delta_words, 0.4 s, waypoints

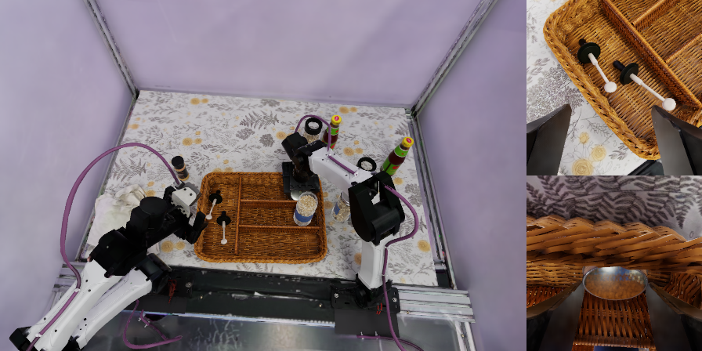R 136 952 463, -1 99 17, 100 0 5, 58. L -175 818 331, 53 53 66, 77 2 -64, 76. Camera 990, 2 87 49, 100 -2 0

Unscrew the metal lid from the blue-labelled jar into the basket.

R right 2 down 4 cw 1 close 41 L right 2 down 11 near 7 tipnear 4 cw 1 tipleft 2 open 1
